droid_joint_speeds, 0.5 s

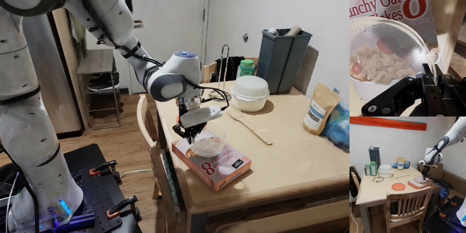R joints 3 3 -12 -144 -2 152 -87, 485 -75 114, 9 -4 -100, -98 18 -9, 9. Camera 70 -615 688, 44 70 -56, 85 -53 0

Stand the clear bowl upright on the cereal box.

[-0.03, 0.06, -0.01, 0.00, 0.05, 0.05, -0.08, 1.00]
